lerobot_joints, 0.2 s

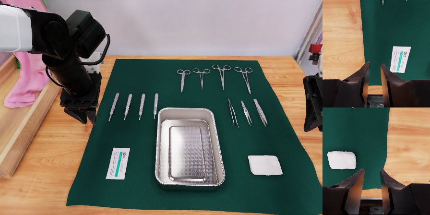R joints -11 75 55 -49 -5 -11, 254 -350 119, 36 1 -93, 1 -100 -1, 28. L joints -26 90 66 -49 -8 -24, 282 181 107, 31 1 -95, -1 -100 -1, 20. Camera -69 -10 494, 71 2 -70, 2 -100 -1
{"right_j1.pos": -11.5, "right_j2.pos": 74.8, "right_j3.pos": 55.3, "right_j4.pos": -49.4, "right_j5.pos": -4.5, "right_j6.pos": -11.5, "right_grip.pos": 33, "left_j1.pos": -25.9, "left_j2.pos": 90.4, "left_j3.pos": 66.3, "left_j4.pos": -49.4, "left_j5.pos": -8.4, "left_j6.pos": -23.8, "left_grip.pos": 23}

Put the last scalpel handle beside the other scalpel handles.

{"right_j1.pos": -11.5, "right_j2.pos": 74.8, "right_j3.pos": 55.3, "right_j4.pos": -49.4, "right_j5.pos": -4.5, "right_j6.pos": -11.5, "right_grip.pos": 33, "left_j1.pos": -26.4, "left_j2.pos": 85.5, "left_j3.pos": 63.6, "left_j4.pos": -49.4, "left_j5.pos": -9.8, "left_j6.pos": -24.5, "left_grip.pos": 24}
